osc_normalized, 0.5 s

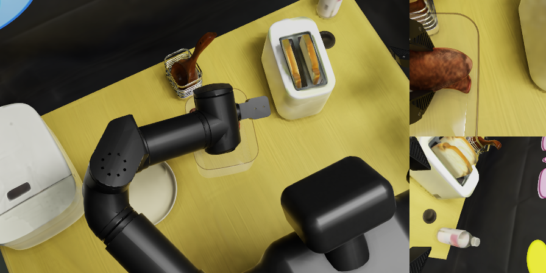R 373 -435 266, 74 34 -58, 41 -91 -1, 108. L 435 4 60, 34 -9 -94, -90 25 -35, 58. Camera 27 241 1360, 28 -14 -95, -45 -89 0

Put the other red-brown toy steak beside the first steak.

[0.000, 0.000, 0.000, 0.000, 0.000, 0.000, -1.00, 0.003, 0.001, -0.134, 0.000, 0.000, 0.000, -0.47]
